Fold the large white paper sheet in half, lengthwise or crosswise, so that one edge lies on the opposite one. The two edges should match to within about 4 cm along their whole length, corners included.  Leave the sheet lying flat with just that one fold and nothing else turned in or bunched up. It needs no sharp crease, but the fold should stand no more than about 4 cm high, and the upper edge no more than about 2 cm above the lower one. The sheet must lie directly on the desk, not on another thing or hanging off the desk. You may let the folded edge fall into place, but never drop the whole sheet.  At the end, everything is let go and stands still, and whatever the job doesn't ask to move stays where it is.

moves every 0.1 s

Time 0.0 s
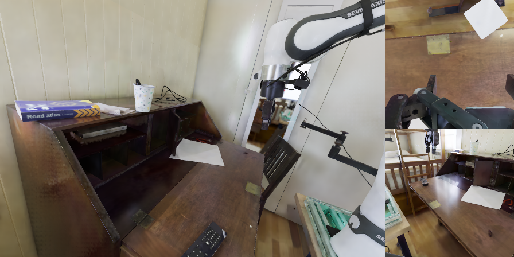C519 R577542392514599495449502414088e654443319

R493508511500497501467
R487516522500494502467
R480523532500491502470
R484519528500493501479
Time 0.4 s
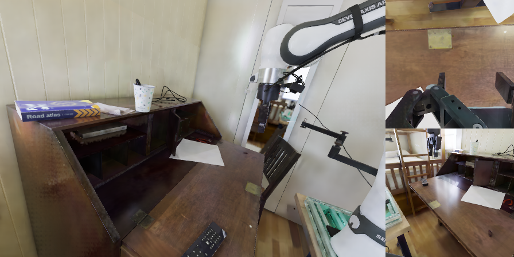C519 R574546396512599495453502412063e650442321

R481520532500492501488
R478520536500491502500
R475521541500490503500
R481516532500493502500
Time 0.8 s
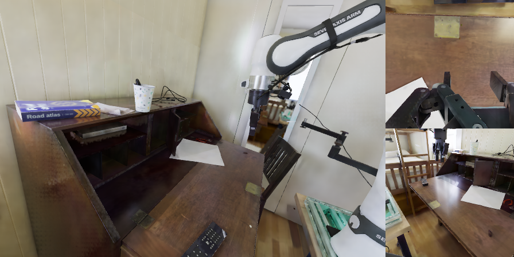C519 R570552405511599497460502408055e642441328

R479518533500492502500
R476519534499491503500
R473521538499490504500
R479516531499493503500
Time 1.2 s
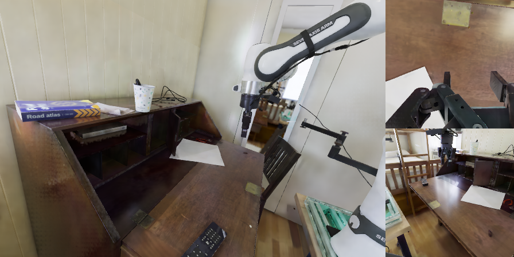C519 R565558413509600497467501406055e633441334

R479518533500493503500
R476520535500492503500
R473522539500490504500
R479517532500492503500
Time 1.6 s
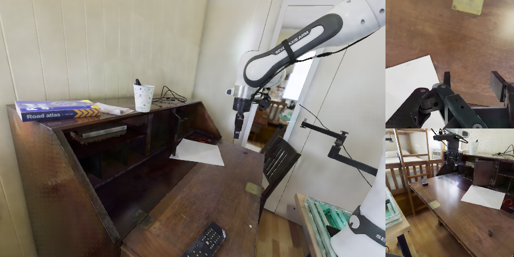C519 R560564421507600498474500403055e624443340

R478519534500492502500
R477520536501491503500
R474522541501490503500
R480517534501493503500
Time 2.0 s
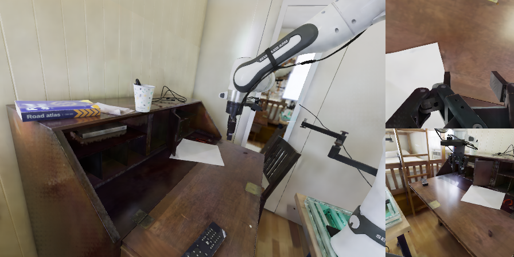C519 R554570428505600499482500402055e615446346

R480519536500493502500
R479520539500492503500
R477521541501491503500
R481518535501492503500
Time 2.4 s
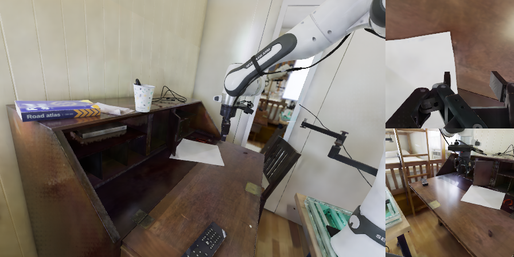C519 R550575437504600499489499401055e608451352

R481517531501493503500
R482514527500494503500
R483512525500494503500
R484510524501495503500
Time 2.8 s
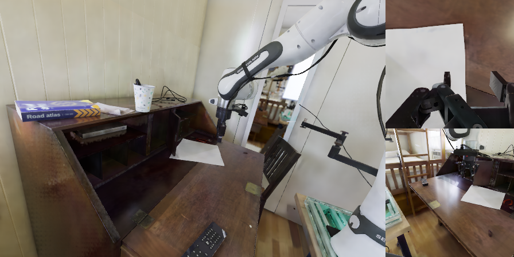C519 R546580443503600499494499400055e602455357

R486508521501495503500
R488507518501496503500
R489505516500496503500
R489504515500497503500
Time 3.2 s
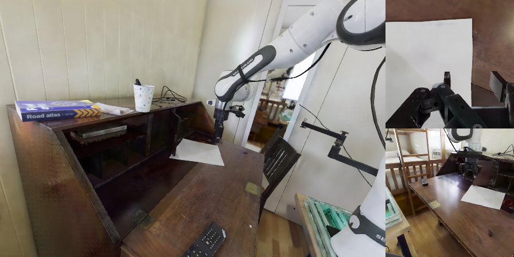C519 R544582446502600499498499400055e600458360

R490504515500497503500
R490504514500497503500
R491503512500498502500
R493502509
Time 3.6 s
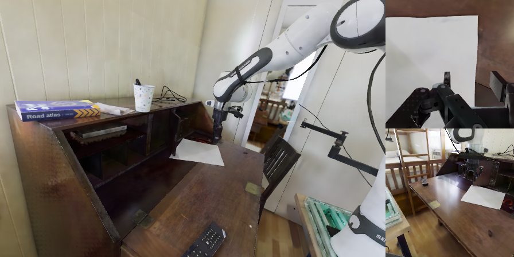C519 R543584448502600499499499400055e599460361

R494500507
R494499506
R495499506
R495498505
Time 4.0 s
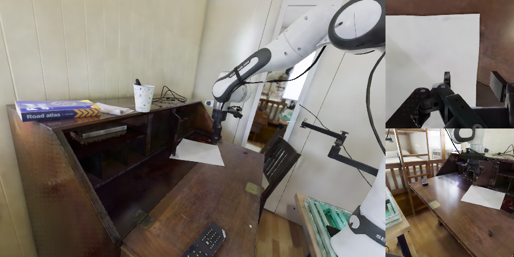C519 R542584449502600500500500400055e598460362

R497499504
R498500503
hold
hold
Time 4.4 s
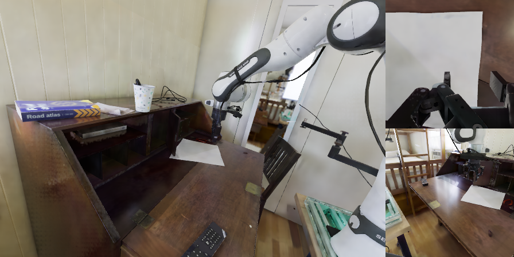C519 R542584450500600500500500400055e598461362

hold
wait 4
R492511495
R483522491
R475532489500499500500
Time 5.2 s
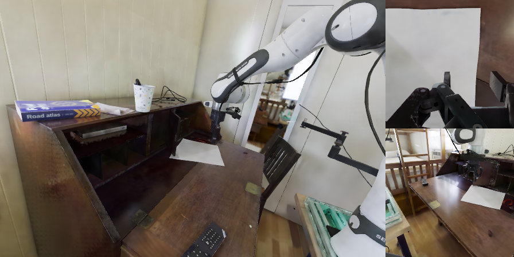C519 R539586448500600498501498400055e597462363

R471539489
R470542490
R470543491
R473541494
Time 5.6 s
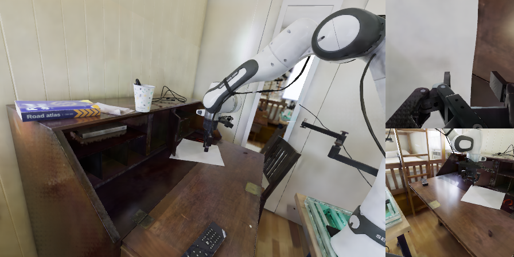C519 R531598444500600497503497400055e591468365

R477537496502502500500
R481532498503502500500
R485525500503502500500
R489520501502502500500
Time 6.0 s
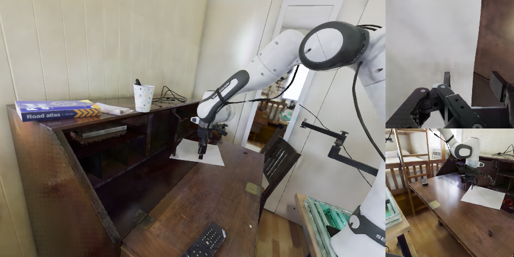C519 R527608442500600498504498400055e586474367

R492516501
R494513502
R495512502502502500500
R495510502
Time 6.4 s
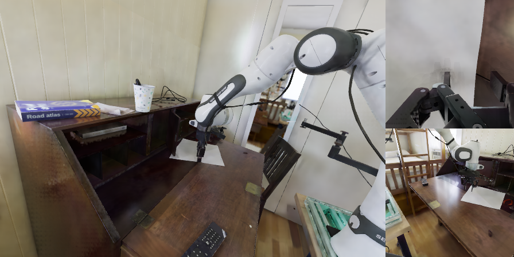C519 R526612442500600498504498400055e585476368

R495510501
R496510501502502500500
R497510501502502500500
R497507502502503500500
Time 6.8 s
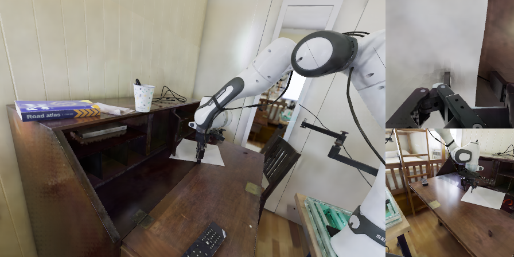C519 R525615442501600498504498400055e584478369

R497505502502503500500
R497505502502502500500
R497505501
R497505501
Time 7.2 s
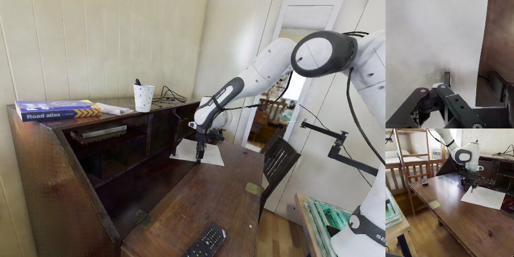C519 R525615442500600499503499400055e584478369

R498505501
R499505500
R500505500
R500505500
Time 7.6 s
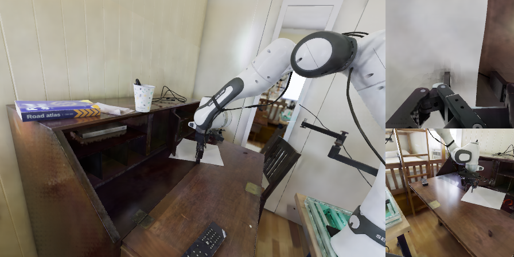C519 R524615442500600499502499400055e584478369

R501504500
R501504499
R501504499
R501504499
R501504499
R501504499
R501504499
R501504499500500500460
R501504499500500500460
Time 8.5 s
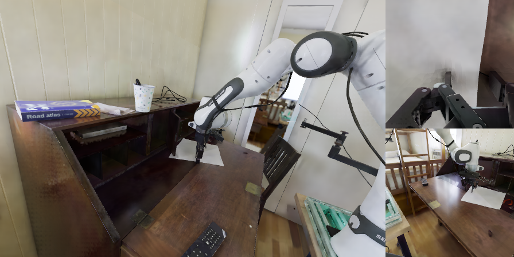C519 R524615443499600500501500400048e584478369

R501505498500500499460
R502506494499499499460
R503507493498499498465
R506508495498500498475
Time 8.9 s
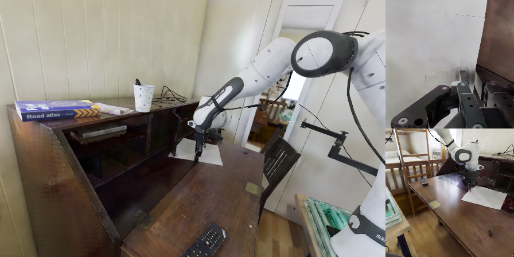C519 R522614443499600501502501400013e583478368

R508508497498500498484
R509508498498500498491
R509508498498500498491
R509508498498500498491
R509508498
R509507498
R509507498
R509507498
R523504497
R538501495
R550498493
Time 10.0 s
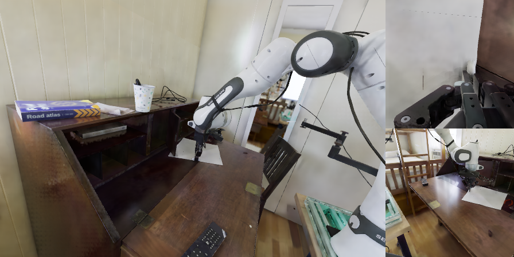C519 R523614443498600502502502400009e584477368

R562494489
R570489484498499498491
R573485479497499498491
R558484478497498498491
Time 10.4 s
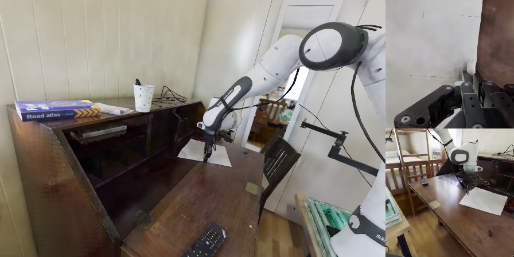C519 R537614443500600501500501400009e589472368

R553466472498498499491
R548448468499497500491
R542426465499497501491
R532434469499497501491
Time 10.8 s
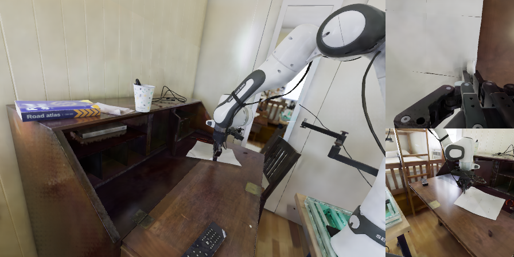C519 R547605439500600501499501400009e596463364

R529426465499497500491
R525422465498497499491
R522438470497498499491
R520431472497499499491
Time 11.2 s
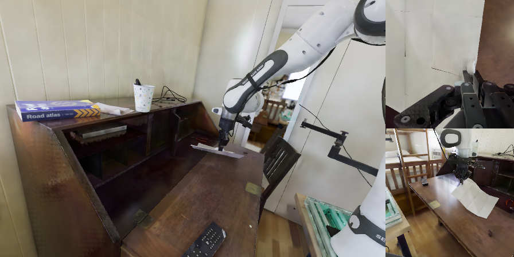C519 R550588435499600502501502400009e606453355

R520433478
R519432483
R517443491
R515455499
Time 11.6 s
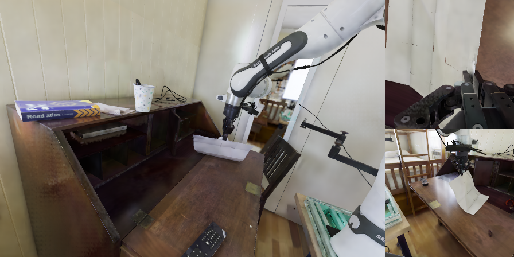C519 R551572433498600501501501400009e613448349

R514476512
R513492522498499497491
R512508529498499497491
R510517531497498497491
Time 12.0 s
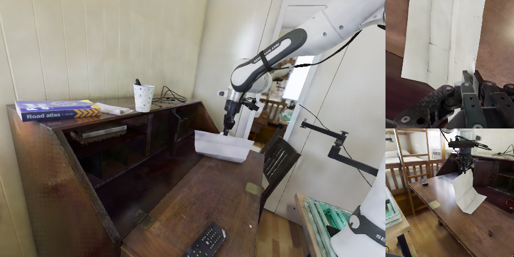C519 R553570440499600502500502400009e613449351

R508520529497498498491
R505516526497498499491
R503510523498498500491
R502504520498497500491
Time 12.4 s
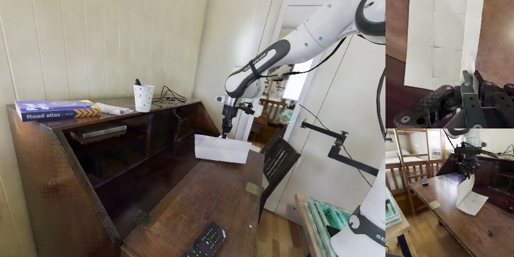C519 R554577447501600501500501400009e607453357

R502501517498497501491
R503499513498498501491
R503498510
R504497509
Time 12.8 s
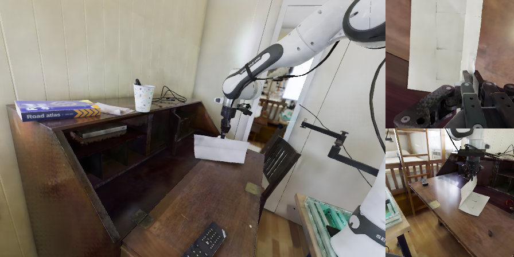C519 R553579452501600501500501400009e605456360

R504496508498498501491
R504496507498498501491
R504496505498498501491
R504495502498497500491
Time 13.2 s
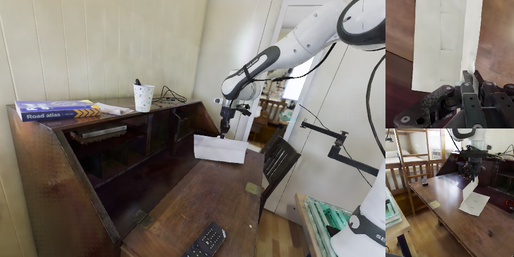C519 R553580454501600502500502400009e604457361

R504494500498497500491
R504493499498498501491
R504492498498498501491
R504492498498498501491
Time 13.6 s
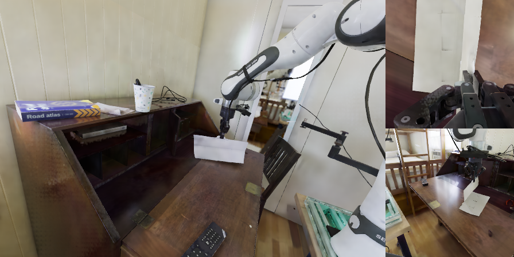C519 R553580455500600502501502400009e604457362

R504492497498498501491
R504493496
R503494495
R502494495
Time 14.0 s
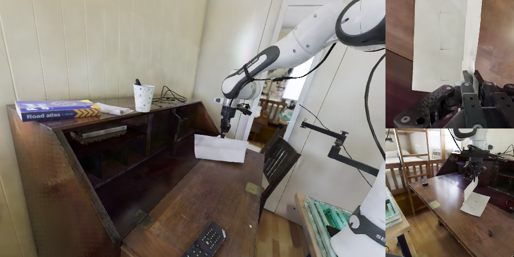C519 R554579455500600501502501400009e604457362

R501496495
R500497496
R500500497
R501501497
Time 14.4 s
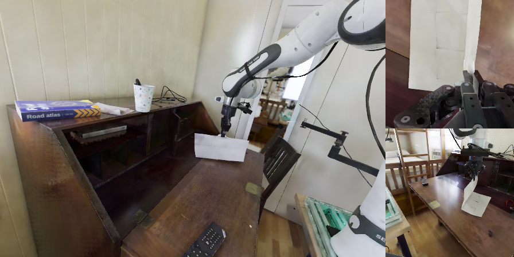C519 R554578455500600500502500400009e605456362

R501502497
R501502498
R501501499
hold
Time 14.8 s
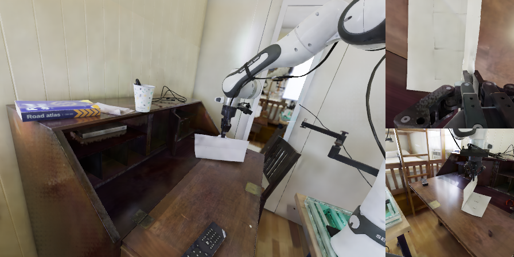C519 R554578454500600500502500400009e605456362

hold
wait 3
R499500516
R499500531
R498500541
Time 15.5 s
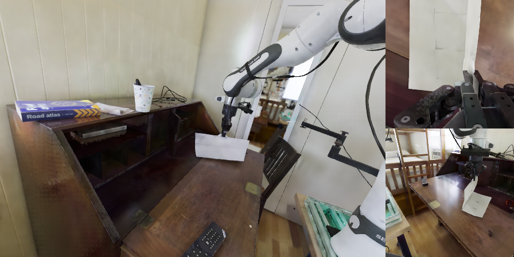C519 R555577457499600500502500400009e605457362

R496507550
R494516553
R492521551498499498492
R491529551498499498492
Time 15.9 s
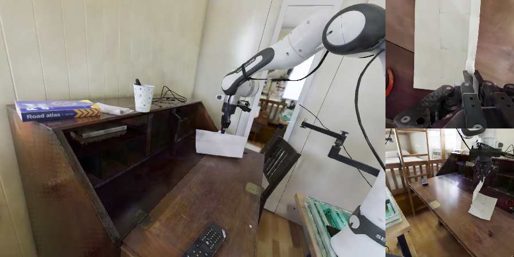C519 R556578469498600501501501400009e603462369

R491534551498499498492
R491535548498499498492
R491539545498498498491
R491543542498498498492
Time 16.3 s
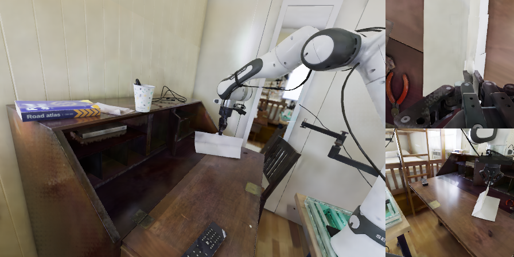C519 R556585481499600501501501400009e600472378

R491543538
R491546533
R491545528
R492543523
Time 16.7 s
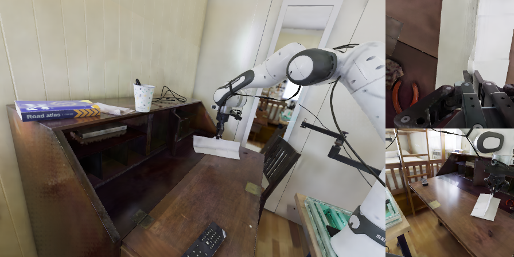C519 R556596488499600500501500400009e598483385

R492538520
R492528515
R491530508
R492530503
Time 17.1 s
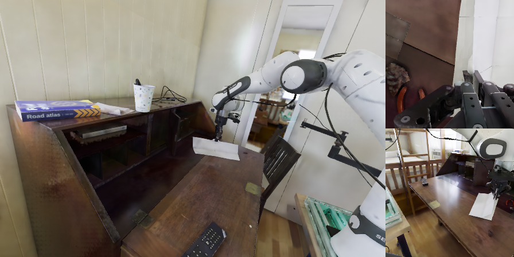C519 R555602492499600501501501400009e597489389

R493527504
R494523505
R495520507
R495519507
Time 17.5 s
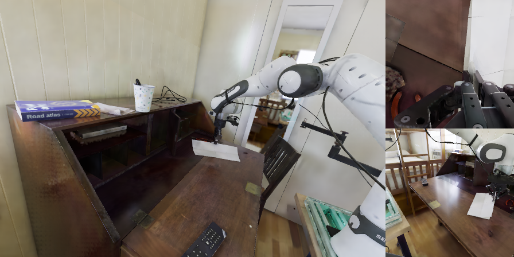C519 R555606492500600500501500400009e596492390

R495519507
R495519506
R495517505
R495514505
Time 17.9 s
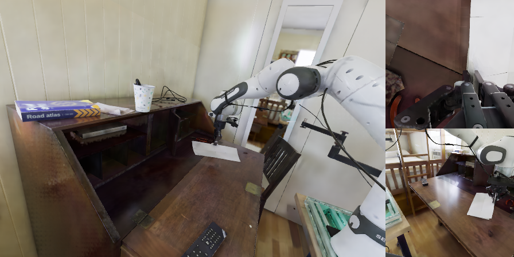C519 R555608492500600499501499400009e596494391

R494512505
R494511505
R495510505
R495511504
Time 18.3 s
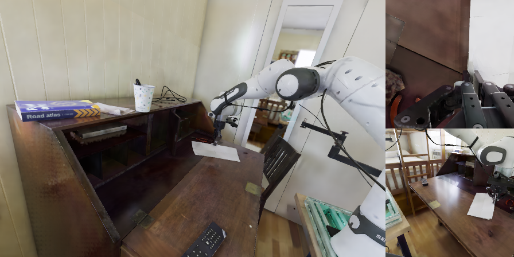C519 R554609493500600499501499400009e596495391

R496510504
R497507503
R498502502
R499498501
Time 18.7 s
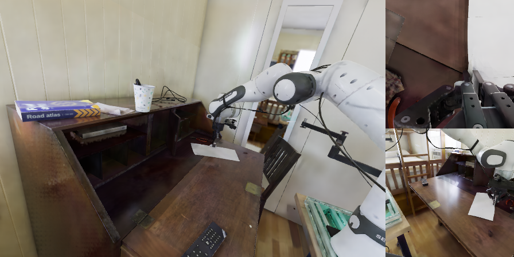C519 R553612494500600500502500400009e596499392

R500496500
R501496499
R502498499
R502499498
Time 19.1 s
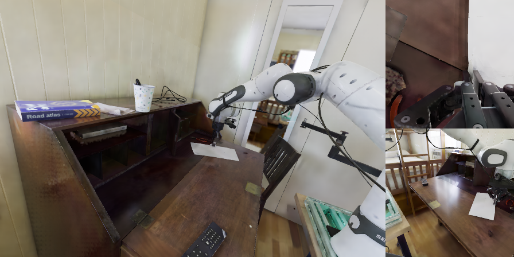C519 R553611494500600499502499400009e596499392

R502499498
R502499498
R502499498
R502499498
R501499498
R501499498
R501499498
R501499498
R501499498500500500531
R501499498500500500531
R500499498500500500530
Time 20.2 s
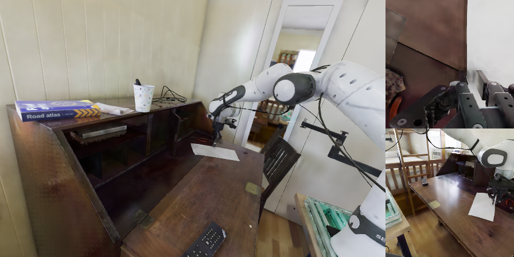C519 R554611494500600499502499400023e596499392

R500499498500500500521
R500498499501500500513
hold
hold
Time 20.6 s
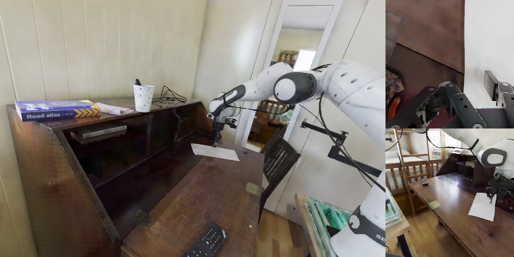C519 R554611493500600499502499400040e596498392

hold
R499501502
R499502502
R499502503
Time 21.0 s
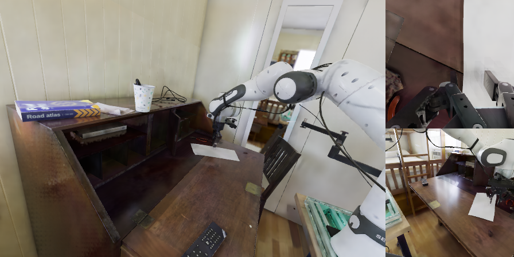C519 R554611493500600499502499400040e596497391

R500501502
R500501502
R507480497
R515459492
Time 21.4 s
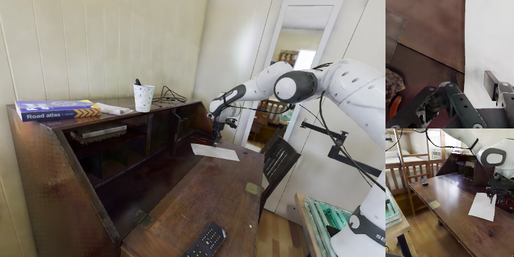C519 R554610494500600500502500400040e596495391

R521440488
R526428483
R528424478
R530425473497499499500
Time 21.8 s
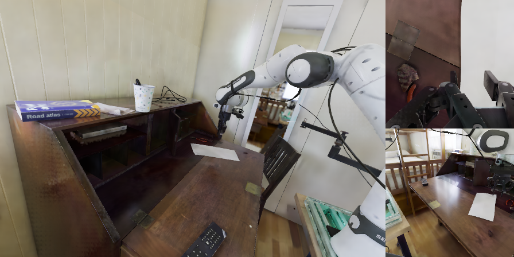C519 R560590493498600503501503400040e600482386

R531428470496499498500
R531430471497499497500
R524452476497499497500
R515473482497499497500
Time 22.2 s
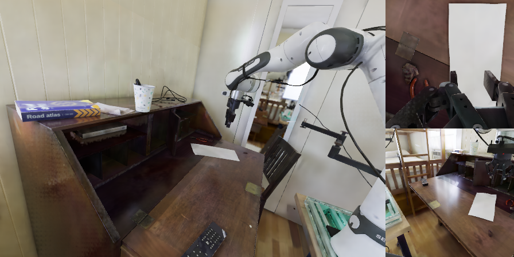C519 R567571488497600502501502400040e605469378

R509491487498499497500
R506501492498499497500
R504503496498499496500
R504501499499499497500
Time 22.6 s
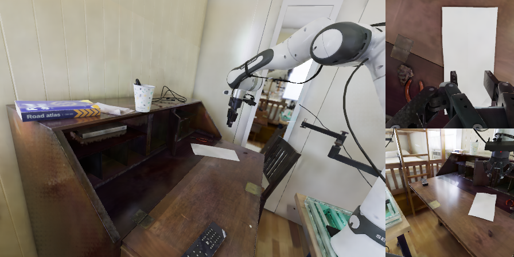C519 R568570485498600500501500400040e606466377

R502499500
R501498501
R500498501
R499498502
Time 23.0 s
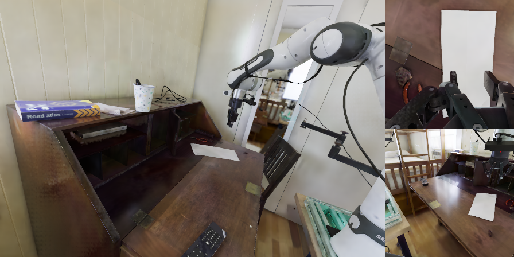C519 R569570485500600500502500400040e606466377

R498498502
R498498503
R498499502
R499501502
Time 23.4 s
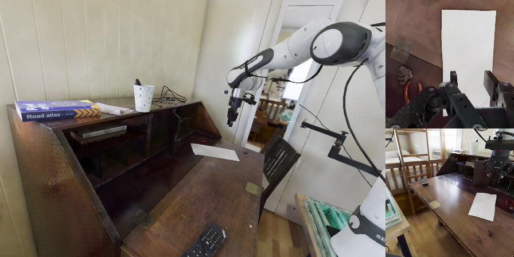C519 R569569485500600500502500400040e606466377

R499502501
R500502501
R500502501
R500502501
R500502501
R500502502
